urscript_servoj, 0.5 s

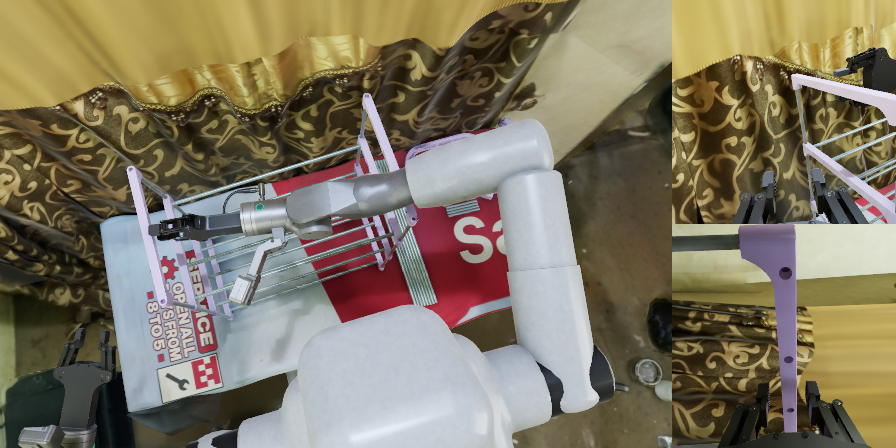R joints 96 10 -115 -95 5 2 -25, 357 282 491, 13 99 -1, 0 1 100, 31. L joints 66 13 -65 -120 -61 -10 -61, 222 427 463, 94 -33 6, -33 -94 -8, 30. Camera 121 44 1231, 23 -6 -97, -25 -97 0
servoj([1.6700, 0.1684, -2.0050, -1.6595, 0.0823, 0.0430, -0.4347]) # right
rq_move(147) # right
servoj([1.1556, 0.2212, -1.1266, -2.0983, -1.0667, -0.1714, -1.0656]) # left
rq_move(148) # left

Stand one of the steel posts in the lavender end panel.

servoj([2.0672, 0.3791, -1.9727, -1.7363, 0.3075, -0.0776, 0.1004]) # right
rq_move(146) # right
